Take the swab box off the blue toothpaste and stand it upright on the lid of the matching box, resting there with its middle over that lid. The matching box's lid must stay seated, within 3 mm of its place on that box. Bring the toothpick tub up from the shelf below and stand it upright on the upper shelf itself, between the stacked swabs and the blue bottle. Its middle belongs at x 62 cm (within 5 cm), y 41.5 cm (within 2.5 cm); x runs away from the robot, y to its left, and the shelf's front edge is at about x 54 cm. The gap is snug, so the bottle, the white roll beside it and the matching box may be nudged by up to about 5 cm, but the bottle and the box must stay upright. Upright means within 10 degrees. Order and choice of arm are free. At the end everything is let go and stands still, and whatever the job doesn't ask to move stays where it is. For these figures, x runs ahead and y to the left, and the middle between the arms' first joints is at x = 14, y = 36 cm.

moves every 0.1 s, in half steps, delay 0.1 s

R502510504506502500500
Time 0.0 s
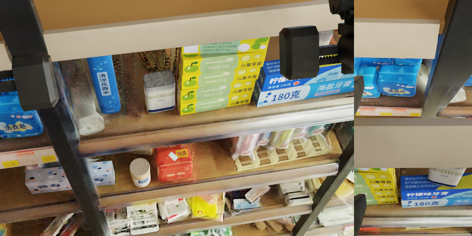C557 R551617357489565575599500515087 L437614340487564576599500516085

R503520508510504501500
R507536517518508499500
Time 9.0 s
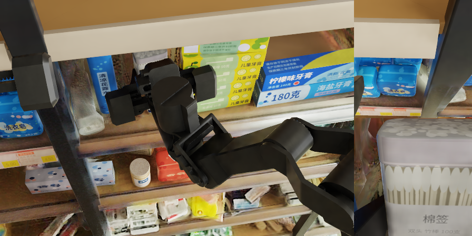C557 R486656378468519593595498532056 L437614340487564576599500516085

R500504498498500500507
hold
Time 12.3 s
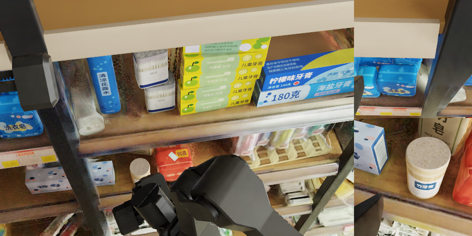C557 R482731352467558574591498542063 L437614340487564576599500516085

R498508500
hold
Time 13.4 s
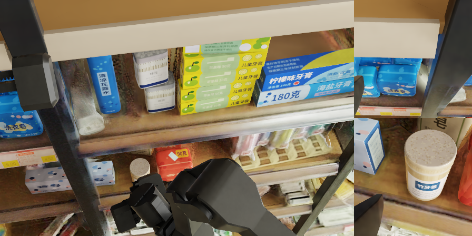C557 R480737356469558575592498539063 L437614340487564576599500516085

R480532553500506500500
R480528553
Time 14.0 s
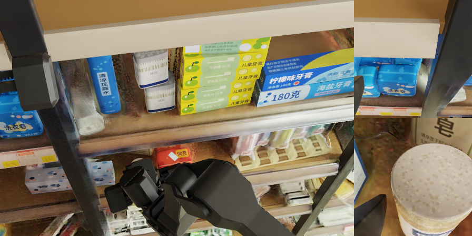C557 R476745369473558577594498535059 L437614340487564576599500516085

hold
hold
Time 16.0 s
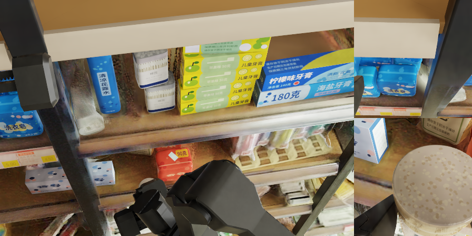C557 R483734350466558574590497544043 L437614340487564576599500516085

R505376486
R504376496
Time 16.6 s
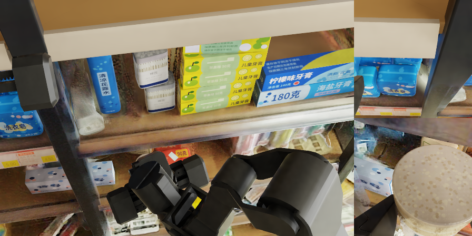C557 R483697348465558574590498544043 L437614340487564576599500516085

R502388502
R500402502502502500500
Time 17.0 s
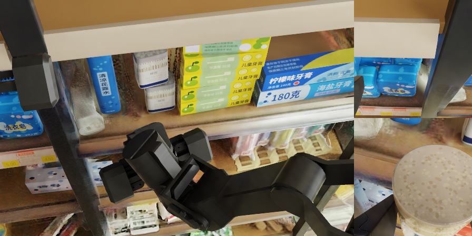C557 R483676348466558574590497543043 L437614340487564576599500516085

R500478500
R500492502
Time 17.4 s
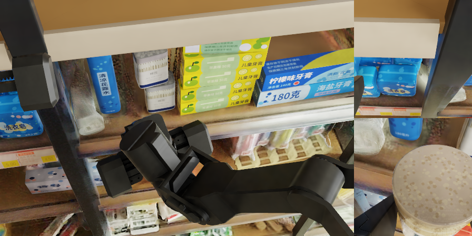C557 R483672348466558574590497543043 L437614340487564576599500516085

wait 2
R491500515500502500500
R479502533498504502500
R474504552498508502500
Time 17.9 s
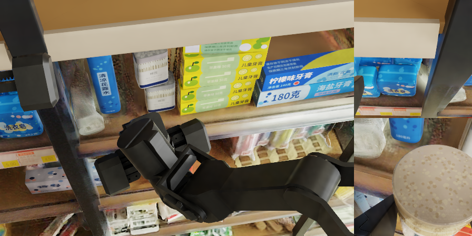C557 R482672350467558575590497543043 L437614340487564576599500516085

R471504562500508500500
R475504562500508500500
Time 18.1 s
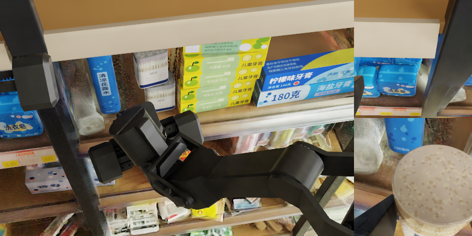C557 R479673356468558575591498540043 L437614340487564576599500516085

R480506559500508500500
R486506549500506500500
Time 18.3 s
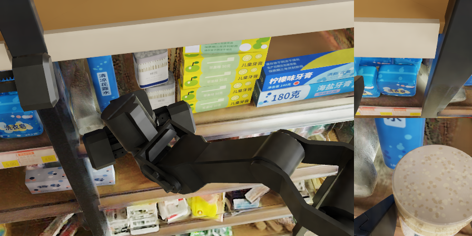C557 R476673362470558576593498538043 L437614340487564576599500516085

R489504543500506500500
R494502524
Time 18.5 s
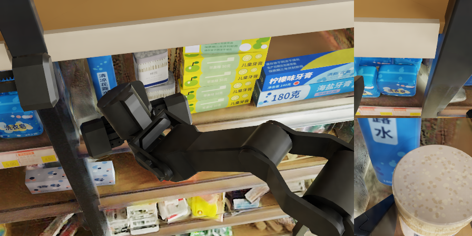C557 R475674367472558576593498536043 L437614340487564576599500516085

R499502510
R500502500
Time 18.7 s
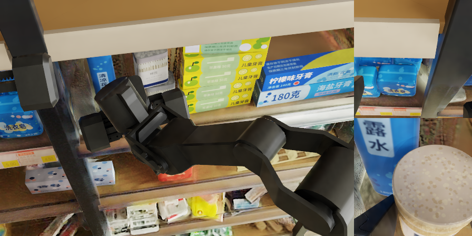C557 R475674369473558577594498535043 L437614340487564576599500516085

hold
R502504500
R502508500
R500508498
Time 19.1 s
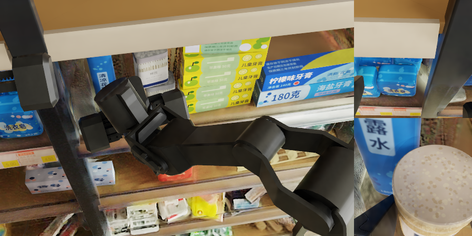C557 R475675369473558577594498535043 L437614340487564576599500516085

R500506500
R500508500
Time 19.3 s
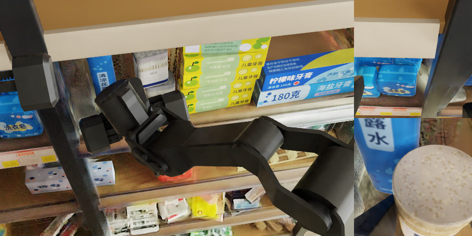C557 R475676369473558577594498535043 L437614340487564576599500516085

R500506500
R500508500
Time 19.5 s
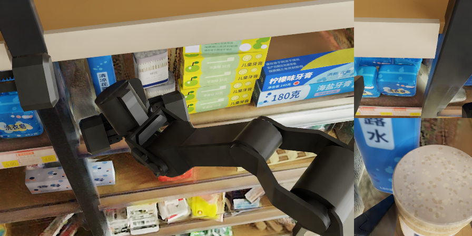C557 R475676369473558577594498535043 L437614340487564576599500516085

R500508500
R500500500
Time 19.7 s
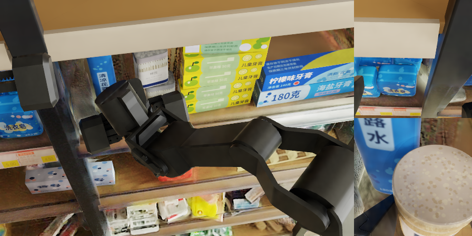C557 R474676369473558577594498535043 L437614340487564576599500516085

R500500500
R500504500
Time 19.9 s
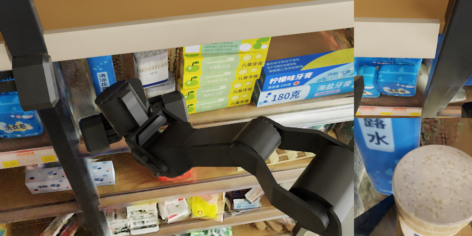C557 R474676369473558577594498535043 L437614340487564576599500516085

hold
R500504500500500500514
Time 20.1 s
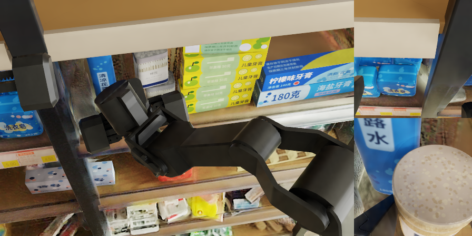C557 R474676369473558577594498535043 L437614340487564576599500516085

R500502500500500500514
R502504498500500500509
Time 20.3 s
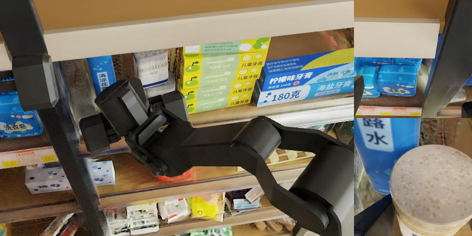C557 R474676369473558577594498534053 L437614340487564576599500516085

hold
hold
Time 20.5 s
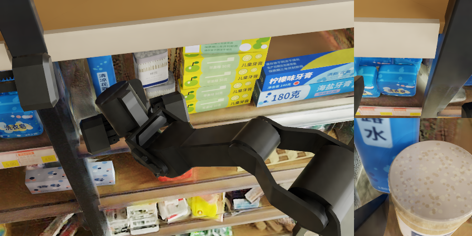C557 R475677369473558577594498534056 L437614340487564576599500516085

hold
hold
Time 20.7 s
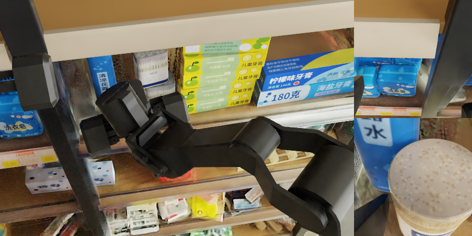C557 R475677369473558577594498535056 L437614340487564576599500516085

R505496484
R513490467
R518480451500496500500
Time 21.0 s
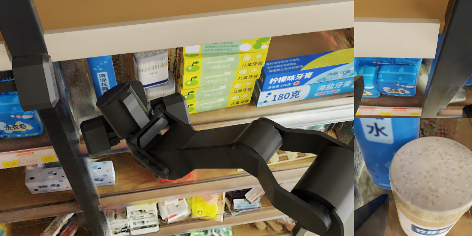C557 R475676367473558577594498535056 L437614340487564576599500516085

R520470447500494500500
R520460443500492500500
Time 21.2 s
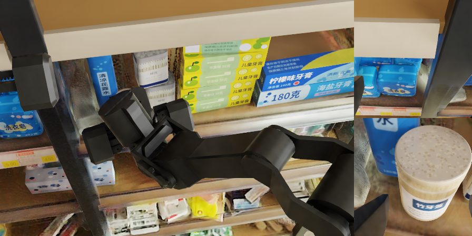C557 R477674362472558576593498536056 L437614340487564576599500516085

R520454441500490500500
R517460455500492500500
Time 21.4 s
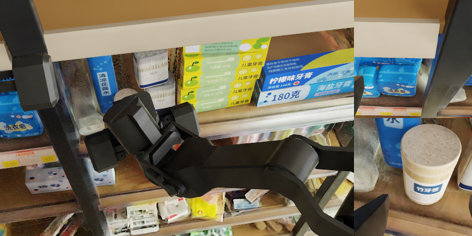C557 R479669356470558576592498539056 L437614340487564576599500516085

R513470467
R507486484
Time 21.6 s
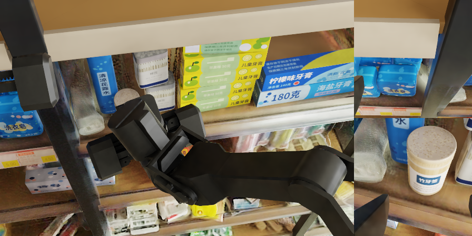C557 R480665352467558575591498541056 L437614340487564576599500516085

R502494494
hold
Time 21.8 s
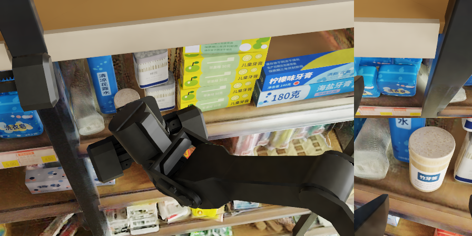C557 R481664351467558575591498542056 L437614340487564576599500516085

hold
hold
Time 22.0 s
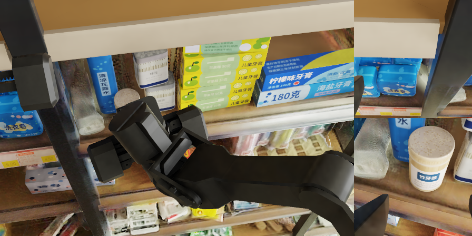C557 R481664351467558575591498542056 L437614340487564576599500516085

hold
hold
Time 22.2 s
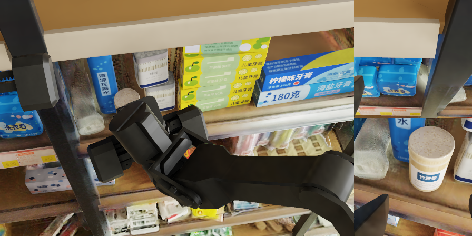C557 R481664351467558575591498542056 L437614340487564576599500516085

hold
hold
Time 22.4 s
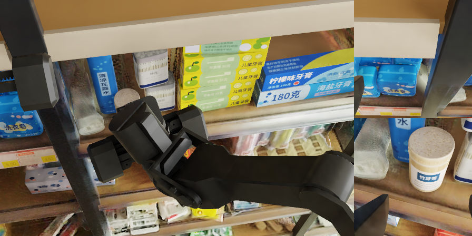C557 R481664351467558575591498541056 L437614340487564576599500516085

hold
hold
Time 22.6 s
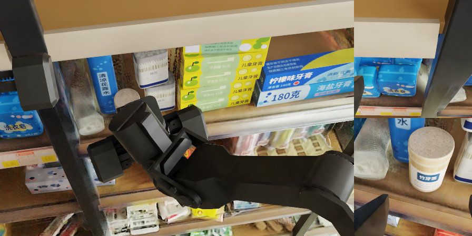C557 R481664351467558575591498541056 L437614340487564576599500516085

hold
hold
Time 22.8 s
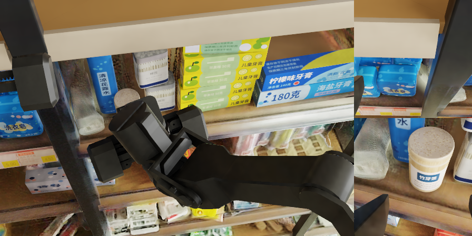C557 R481664351467558575591498541056 L437614340487564576599500516085

hold
hold
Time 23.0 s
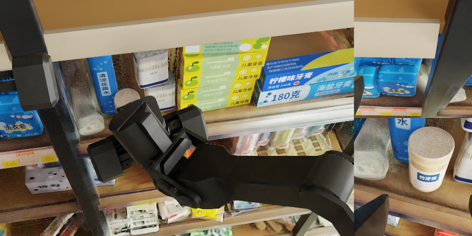C557 R481664351467558575591498541056 L437614340487564576599500516085

done
